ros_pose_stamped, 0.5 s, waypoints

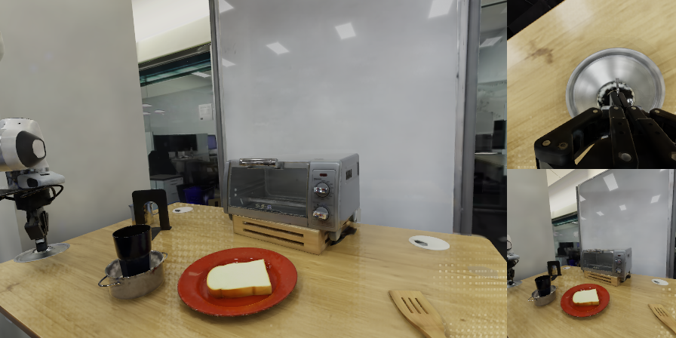R 399 369 53, 0 -1 -100, 56 83 -1, 3. Camera 80 -468 326, 88 45 -14, 45 -89 -6
pose: {position: {x: 0.3986, y: 0.3690, z: 0.0528}, orientation: {x: 0.291, y: 0.957, z: -0.007, w: 0.000}}
gripper: {position: 0.0031}

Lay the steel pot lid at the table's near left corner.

pose: {position: {x: 0.4031, y: 0.3843, z: 0.0253}, orientation: {x: 0.290, y: 0.957, z: -0.003, w: -0.002}}
gripper: {position: 0.0000}
